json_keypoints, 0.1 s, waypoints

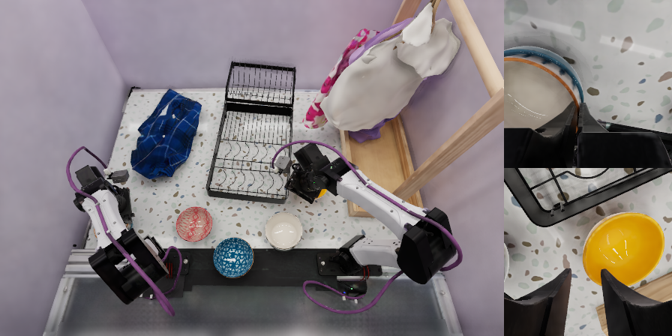R 213 -168 96, 31 24 -92, 86 -48 17, 35. L 126 406 65, 25 8 -97, 24 -97 -2, 4. Camera -178 4 944, 49 0 -87, 0 -100 0
{"right": {"points": [175.3, -197.1, 206.6, 188.9, -155.0, 91.7, 236.4, -181.3, 100.8]}, "left": {"points": [96.8, 396.5, 180.7, 129.3, 394.6, 64.6, 123.5, 418.4, 65.1]}}

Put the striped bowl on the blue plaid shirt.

{"right": {"points": [176.4, -197.1, 206.9, 189.2, -155.0, 91.8, 237.1, -181.2, 100.9]}, "left": {"points": [98.0, 396.8, 197.4, 129.0, 396.8, 81.1, 124.3, 416.2, 81.5]}}
